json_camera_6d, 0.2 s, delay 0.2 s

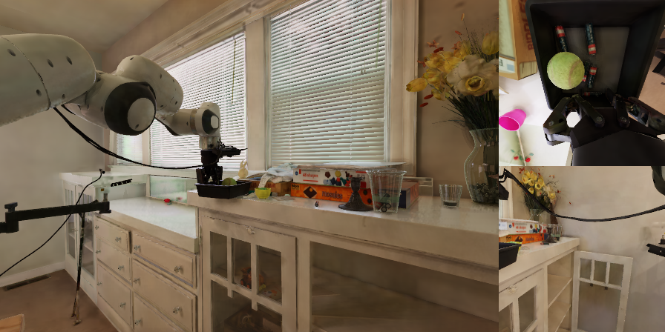R -159 100 990, -1 100 10, -50 8 -86, 62. Camera 152, -1 -100 -4
{"arm": {"position": [-0.159, 0.100, 0.990], "rotation": [0.868, 0.054, -0.494, -0.497, 0.081, -0.864], "gripper": 0.062}}

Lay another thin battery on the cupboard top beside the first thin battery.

{"arm": {"position": [-0.159, 0.100, 0.989], "rotation": [0.868, 0.049, -0.495, -0.497, 0.078, -0.864], "gripper": 0.009}}
